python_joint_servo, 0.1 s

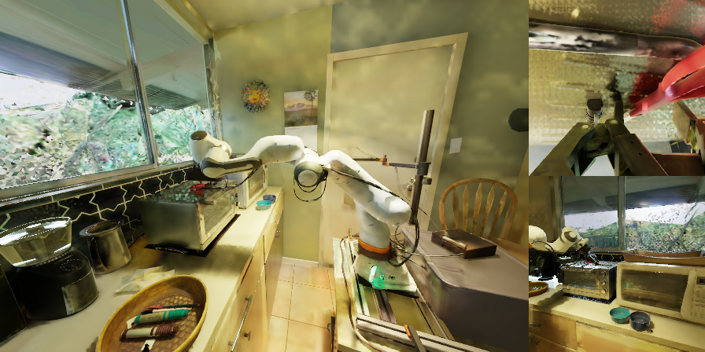R joints 21 46 -21 -47 -21 113 76, 850 34 499, 42 -50 -76, 85 50 14, 51. Camera 197 759 733, 36 -91 -22, -93 -36 -3
arm.servo_j([0.375, 0.799, -0.368, -0.826, -0.367, 1.978, 1.332])
arm.gripper.move(0.051)

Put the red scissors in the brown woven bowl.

arm.servo_j([0.377, 0.798, -0.373, -0.826, -0.371, 1.974, 1.333])
arm.gripper.move(0.050)
